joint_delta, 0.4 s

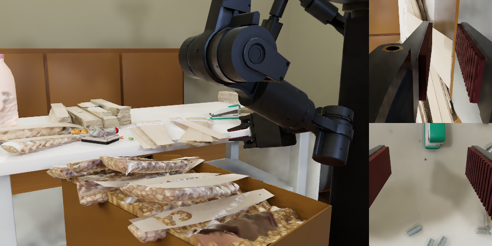R joints -66 62 88 -115 50 104 -10, 475 -205 154, 25 22 -94, 85 -52 10, 58. L joints 87 96 -7 -72 75 84 -27, 282 109 24, 92 -24 -31, -30 8 -95, 19. Camera -352 856 257, 73 -65 -20, -66 -75 0

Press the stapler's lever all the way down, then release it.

R504502498502499500499502 L527495506464496509523510
